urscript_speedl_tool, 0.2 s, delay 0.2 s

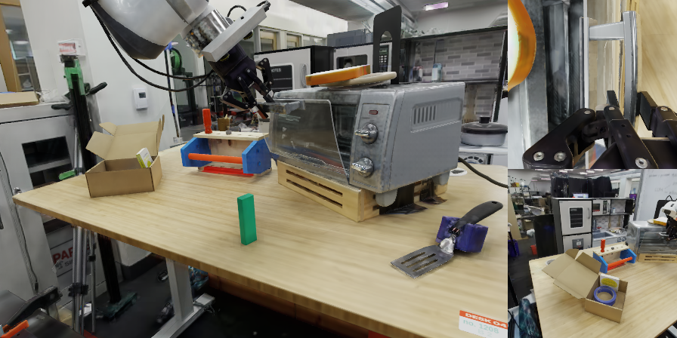R 25 76 709, 57 82 10, -73 56 -39, 24. Camera 296, -2 29 96, 100 7 0

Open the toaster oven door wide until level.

speedl(in_tool([-0.003, 0.139, 0.029, 0.45, -0.02, 0.08]), a=5)
rq_move(183)
